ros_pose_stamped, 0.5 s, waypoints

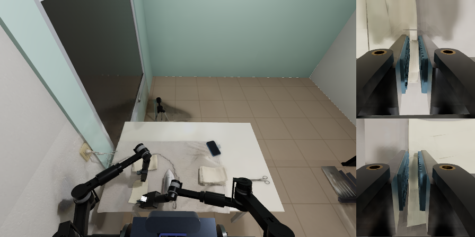R 289 259 21, 11 69 -72, 99 -15 1, 8. L 456 255 14, 0 22 -98, 100 2 0, 8. Camera -60 -15 1257, 68 1 -73, 1 -100 0
right_pose: {position: {x: 0.2889, y: 0.2591, z: 0.0213}, orientation: {x: -0.703, y: -0.603, z: -0.287, w: 0.242}}
right_gripper: {position: 0.0082}
left_pose: {position: {x: 0.4555, y: 0.2552, z: 0.0139}, orientation: {x: -0.695, y: -0.710, z: -0.079, w: 0.078}}
left_gripper: {position: 0.0084}

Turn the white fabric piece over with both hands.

right_pose: {position: {x: 0.3081, y: 0.2583, z: 0.0308}, orientation: {x: -0.697, y: -0.611, z: -0.304, w: 0.220}}
right_gripper: {position: 0.0000}
left_pose: {position: {x: 0.4571, y: 0.2553, z: 0.0385}, orientation: {x: -0.695, y: -0.711, z: -0.079, w: 0.079}}
left_gripper: {position: 0.0000}
